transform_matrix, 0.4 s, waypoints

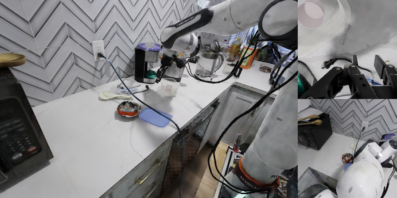R 582 -188 118, 23 15 -96, -22 97 10, 34. Camera 163 511 504, 47 -69 -55, -80 -60 7
matrix: -0.948 -0.216 0.234 0.582 -0.183 0.971 0.154 -0.188 -0.261 0.103 -0.960 0.118; gripper: 0.034

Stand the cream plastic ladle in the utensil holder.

matrix: -0.673 -0.616 0.410 0.651 -0.482 0.785 0.389 -0.084 -0.562 0.064 -0.825 0.074; gripper: 0.033
